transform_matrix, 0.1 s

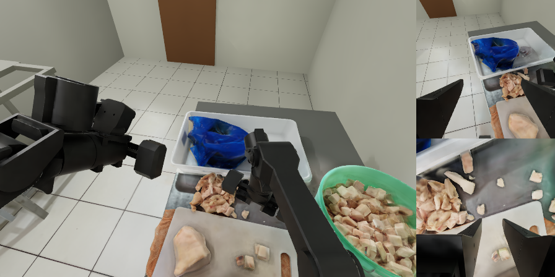R 423 -48 92, 12 -4 -99, -15 -99 2, 30. L 354 223 293, 78 -2 -63, -1 -100 1, 86. Camera 143 -25 605, 65 28 -71, 40 -92 0
right matrix: 0.981 -0.149 0.122 0.423 -0.146 -0.989 -0.037 -0.048 0.127 0.018 -0.992 0.092; gripper: 0.030
left matrix: 0.631 -0.015 0.776 0.354 0.001 -1.000 -0.020 0.223 0.776 0.014 -0.631 0.293; gripper: 0.086

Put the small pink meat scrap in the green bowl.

right matrix: 0.983 -0.154 0.099 0.422 -0.153 -0.988 -0.018 -0.026 0.101 0.003 -0.995 0.065; gripper: 0.032
